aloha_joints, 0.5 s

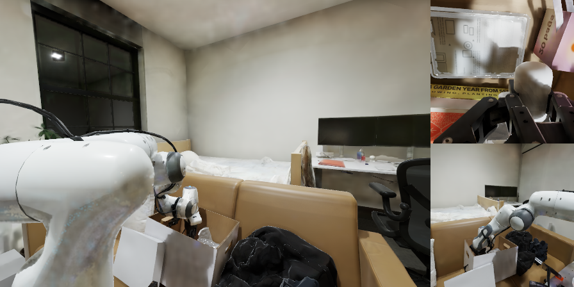R joints 25 85 -7 -59 17 147 91, 668 242 63, 4 4 -100, 98 19 4, 26. Camera -121 -304 721, 90 44 -8, 44 -90 -1
[0.443, 1.488, -0.124, -1.025, 0.289, 2.560, 1.594, 0.30]

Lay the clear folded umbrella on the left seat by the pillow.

[0.418, 0.997, -0.076, -1.600, 0.265, 2.594, 1.267, 0.00]
